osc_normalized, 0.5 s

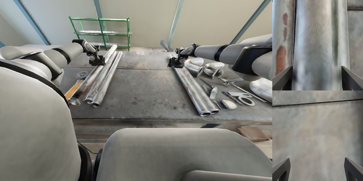R 689 -270 133, 65 4 -76, -3 -100 -8, 65. L 684 347 141, 64 -3 -77, -2 -100 2, 57. Base. Camera 64 59 462, 70 -2 -72, 0 -100 2

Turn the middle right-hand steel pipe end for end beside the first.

[-0.023, 0.001, -0.062, -0.021, 0.027, 0.013, -0.47, 0.012, 0.015, 0.038, 0.028, -0.020, -0.003, 0.66, 0.000, 0.000, 0.000]
